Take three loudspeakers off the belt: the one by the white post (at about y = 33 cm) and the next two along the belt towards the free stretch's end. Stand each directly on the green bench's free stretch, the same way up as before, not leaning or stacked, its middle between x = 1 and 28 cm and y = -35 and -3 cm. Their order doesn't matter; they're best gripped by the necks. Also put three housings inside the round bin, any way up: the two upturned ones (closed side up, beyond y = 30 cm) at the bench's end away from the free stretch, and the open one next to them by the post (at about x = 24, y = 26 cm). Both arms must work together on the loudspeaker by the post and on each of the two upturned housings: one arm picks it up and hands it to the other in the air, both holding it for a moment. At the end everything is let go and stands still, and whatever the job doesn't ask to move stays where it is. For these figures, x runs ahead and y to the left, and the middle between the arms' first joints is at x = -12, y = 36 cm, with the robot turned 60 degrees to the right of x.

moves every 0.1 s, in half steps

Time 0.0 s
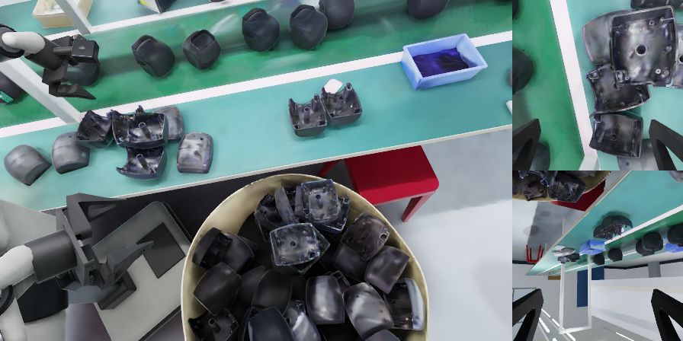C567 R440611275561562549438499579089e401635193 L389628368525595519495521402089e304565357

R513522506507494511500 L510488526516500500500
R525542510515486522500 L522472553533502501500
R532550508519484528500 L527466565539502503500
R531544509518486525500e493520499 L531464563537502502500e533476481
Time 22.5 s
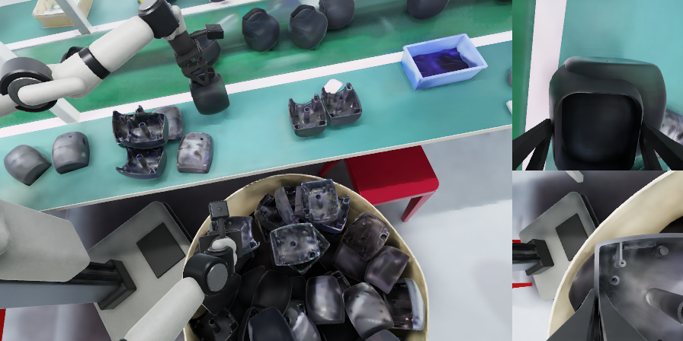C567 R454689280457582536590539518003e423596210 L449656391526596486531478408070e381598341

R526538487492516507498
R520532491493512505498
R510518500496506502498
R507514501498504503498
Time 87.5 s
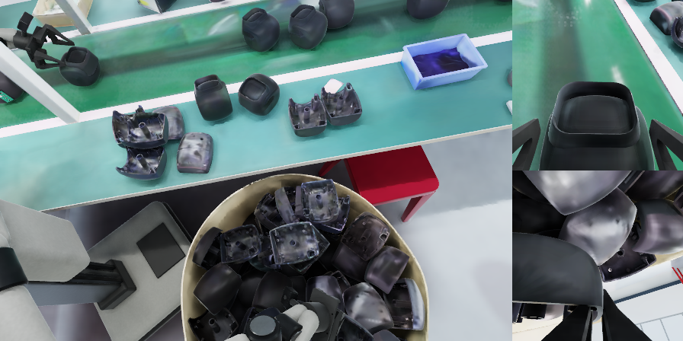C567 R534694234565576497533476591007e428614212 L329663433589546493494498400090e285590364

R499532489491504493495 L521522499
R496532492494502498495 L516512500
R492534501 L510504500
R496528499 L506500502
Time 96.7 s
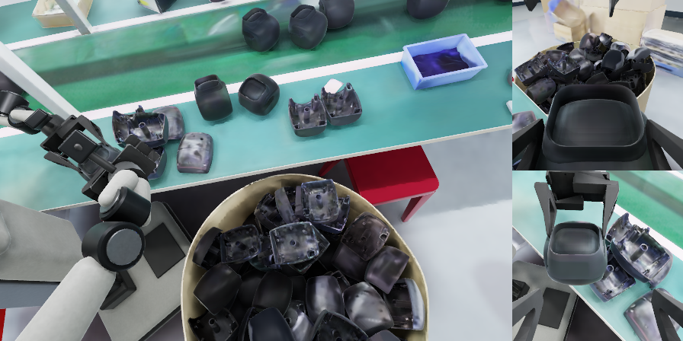C567 R414626311438555556562490578089e410578202 L390642322577520440438504422082e282583356

Re489496504 L537478489
Re489496504 L543480491501498496490
R500492503502496494500 L544476489502498494490e536498519
R499484504503496493500 L524482489e526488506
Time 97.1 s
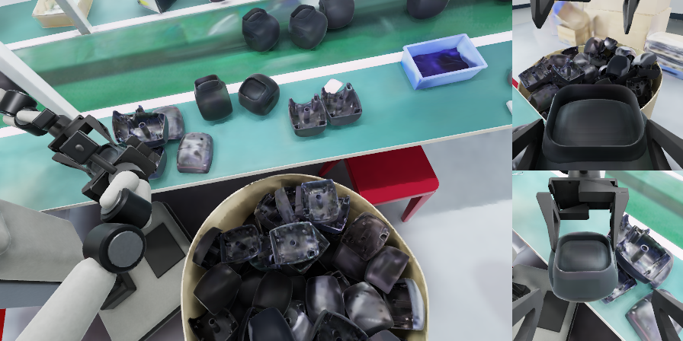C567 R414626311437553557562491578089e409578202 L397640320578520441439505421082e286584360

L522482495504502495490
R502506497 L526478500502500494490
R504504498 L522486497
L520488501501498498490
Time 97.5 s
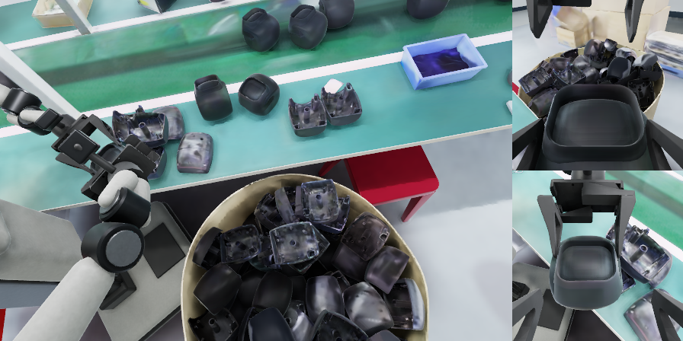C567 R414626311438554557562490578089e409578202 L401638319578520441439507421082e290584362

L517490501
L516488500
L516488500e518486499
L514488501502498497490e518484499
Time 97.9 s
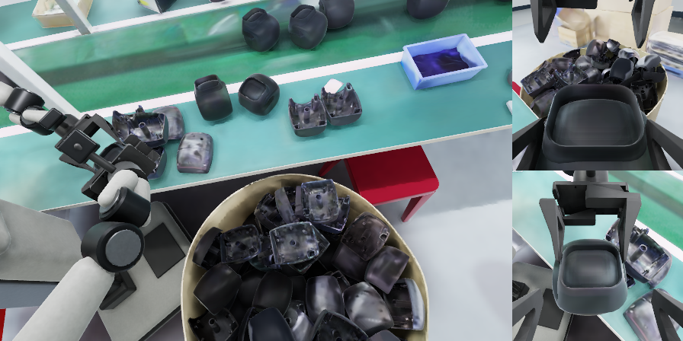C567 R414626311438554557562490578089e409578202 L403638319579520442440507421082e293584362

L514486498
L511486499
L504492501
L503492502
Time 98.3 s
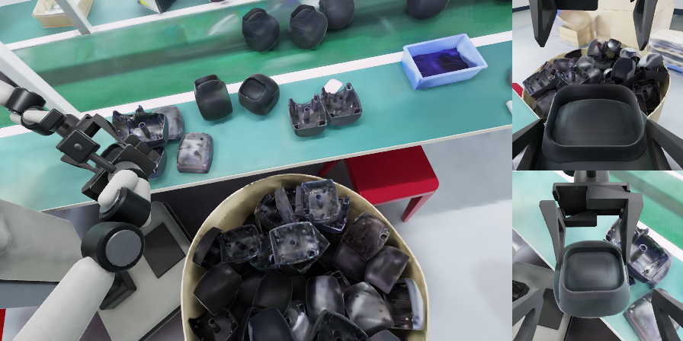C567 R414626311438554557562490578089e409578202 L404637319579520442440508421082e294583363

L505492504
L505492504
L503492502
L503494502
L502496501
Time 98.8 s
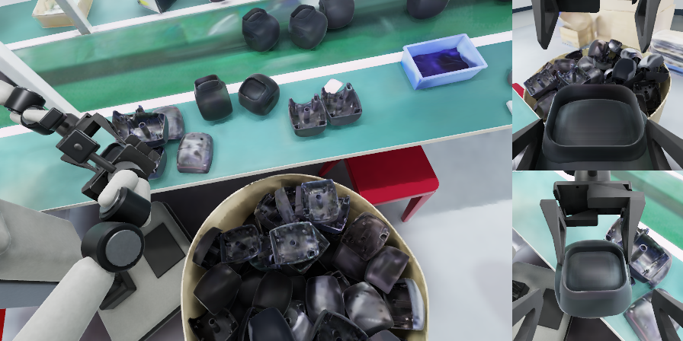C567 R414626311438554557562490578089e409578202 L405637319579520442440509421082e294583362

hold
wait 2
R488518508500498500500
R480530515
R479528517500498500500
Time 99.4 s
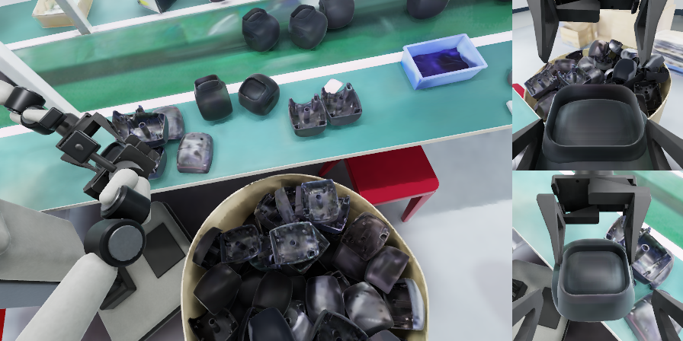C567 R413629313438555556561490578089e411579203 L405637319579520442440509420082e294583362

R480524515
R484520513
R486520512
R488516508
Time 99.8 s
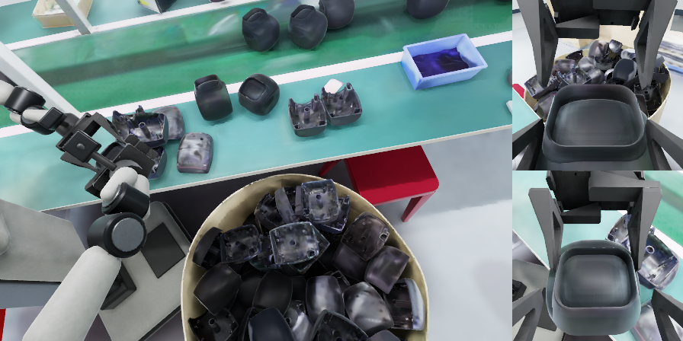C567 R410633315438555555561490579089e413581205 L405637319579520442440509420082e294583362

R489512507
R492510507
R492510507
R492510507
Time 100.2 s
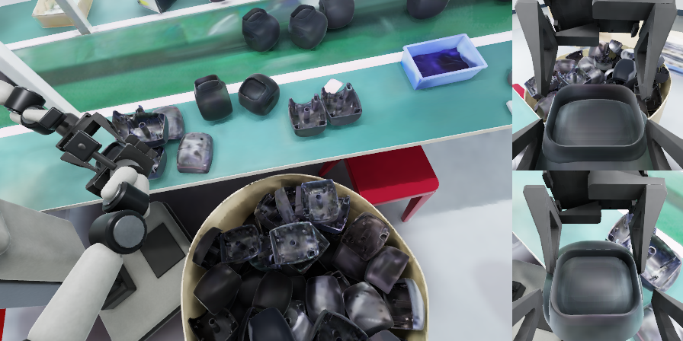C567 R409635316438555555561490579089e414582205 L405637319579520442440509420082e294583362

R491512505e501496511
R491510505e501494511
R501496508
R501494506
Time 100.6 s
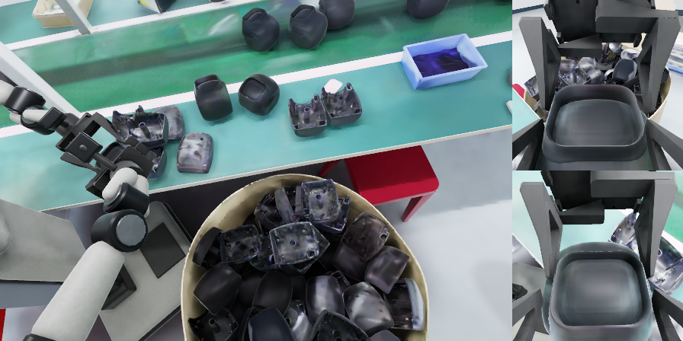C567 R407637316437554555561491579090e414582207 L405637319579520442440509420082e294583362

hold
hold
hold
R502498501501498498460
R500500500500498500460
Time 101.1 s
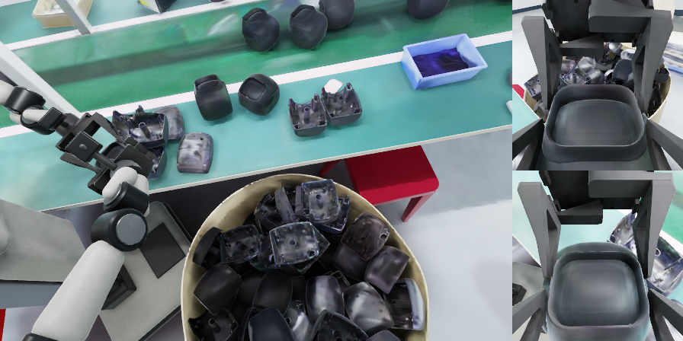C567 R408637317437555555561491579081e414582207 L405636319579520442440509421082e294583362

R498500499500498500460
R498500499500498500460
R498500499500500500460
hold
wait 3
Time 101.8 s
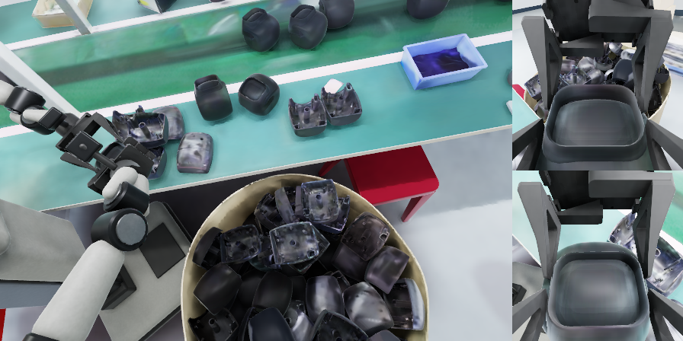C567 R408637317437555555561491579081e415582207 L405636319579520442440509420082e294583362

L500502500500500500514
L499502502500500500509
L499502502500500500508
R500498503 L499508502
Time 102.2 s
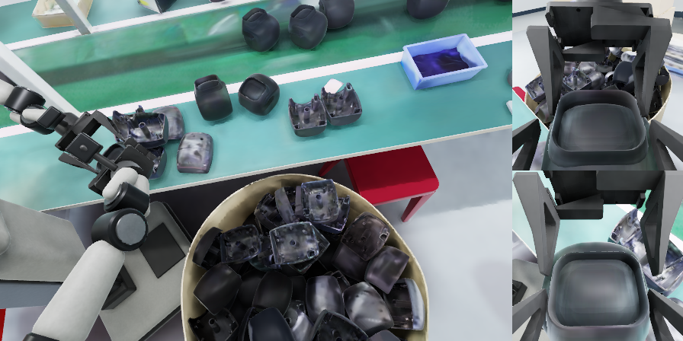C567 R408637316437556554560490579081e415582207 L405635319579519442440509421089e294582362

R500496503 L497508500
L499506502
L499506502
L499504502
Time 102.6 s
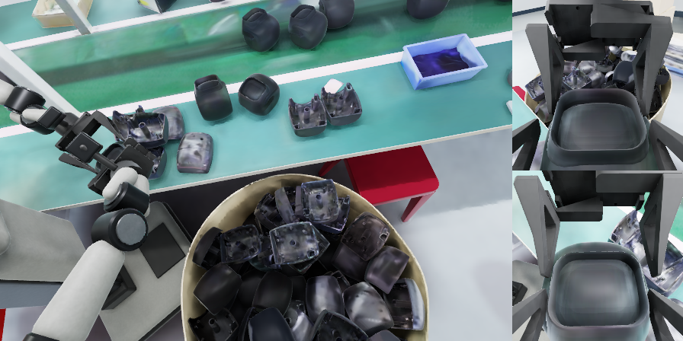C567 R408637316437555554560491579081e415582207 L405636319579519442440509421089e293582362

hold
L484494510
L468484521
L459476529
L458470530
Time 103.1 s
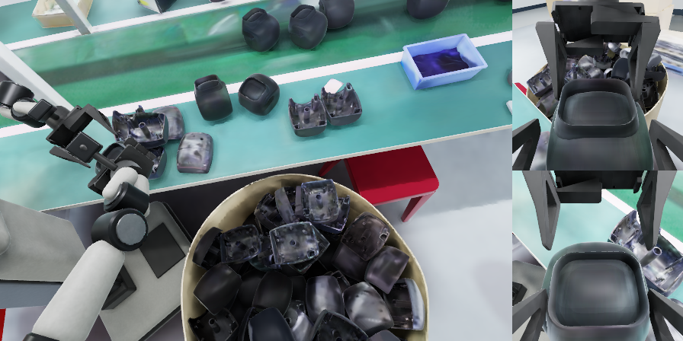C567 R408637316437555555560491579081e415582207 L399633323579520442440509421089e286580357

R525504507502508504490 L456470529
R548508513505516507490 L456468529
R567512518507522508490 L462474526
R563510520508520512490 L467480522
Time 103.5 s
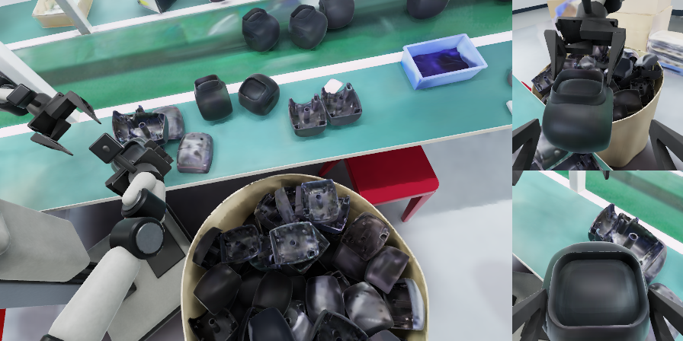C567 R418639318442550564571491570081e416584207 L391629329579520442440509421089e276577347

R561508523510518510490 L480490512
R561508523508518509490 L493494505
R562508524507518508490 L498496499
R562508529507516508490 L500498497
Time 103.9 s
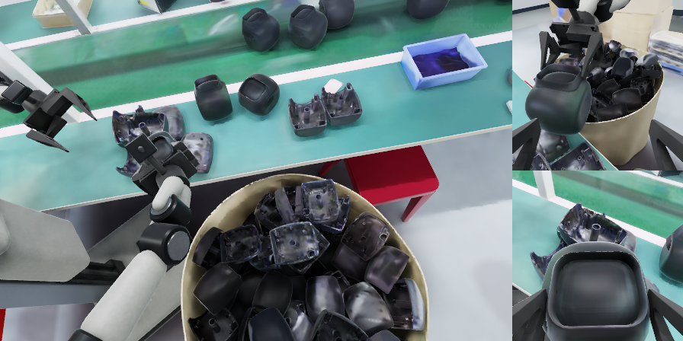C567 R432642322449543574581494559081e420588210 L389628330580520443440509420089e274577345

R560510530505516507490 L500498497
R560508530506514505490 L500496497
R560508530506514505490
R559510532506514505490
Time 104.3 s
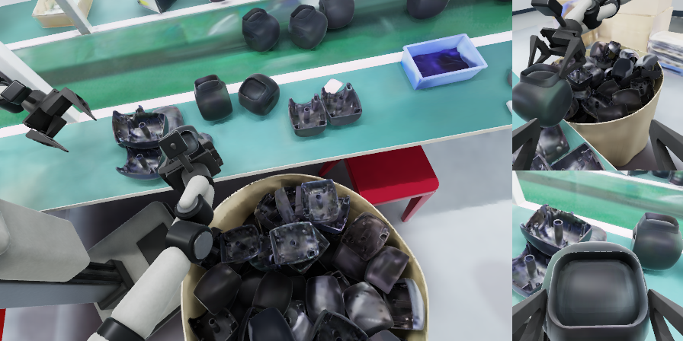C567 R446644327457539582588495548081e425593214 L389628330579520443440509420089e274577345

R558510533505512504490
R558510533505512504490
R558512533505514504490e523544523
R558514533503514505490e523548523
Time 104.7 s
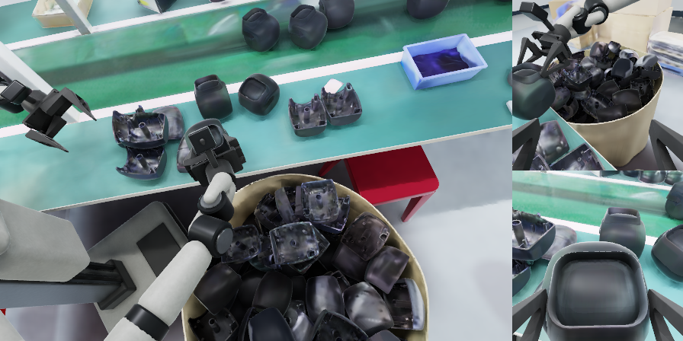C567 R459647332466535587593497538081e429600218 L389628330579520443440509420089e274577345

R555520531502512504490
R555524531502512504490
R531508522503506502490
R527500524502506501490
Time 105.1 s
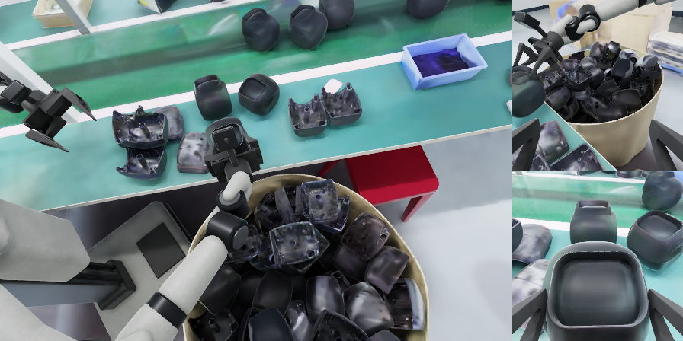C567 R469652335472534590596500529081e432607223 L389628330579520443440509420089e274577345

R531502525502506501490
R536502526504508501490
R518500517
R512500514502502501490
